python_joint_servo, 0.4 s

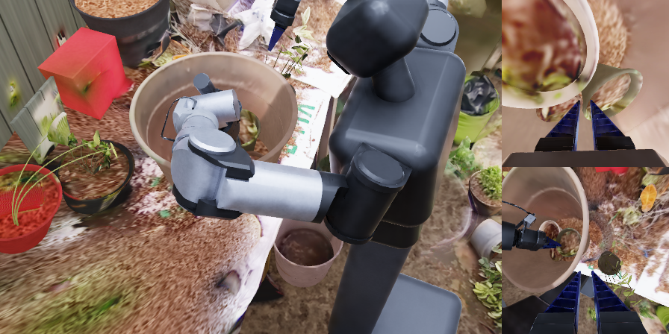R joints 66 -117 -94 -115 -125 70 -67, 351 -225 326, 27 38 -88, 29 -91 -30, 22. L joints 71 167 79 -102 117 43 -4, 355 -17 152, 2 -39 -92, 53 -77 34, 22. Camera -43 785 1269, 24 -55 -80, -92 -40 -1
right.servo_j([1.145, -2.047, -1.647, -2.002, -2.174, 1.222, -1.166])
right.gripper.move(0.022)
left.servo_j([1.243, 2.920, 1.379, -1.783, 2.036, 0.744, -0.071])
left.gripper.move(0.022)

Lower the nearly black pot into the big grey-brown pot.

left.servo_j([1.233, 2.896, 1.389, -1.797, 2.051, 0.761, -0.062])
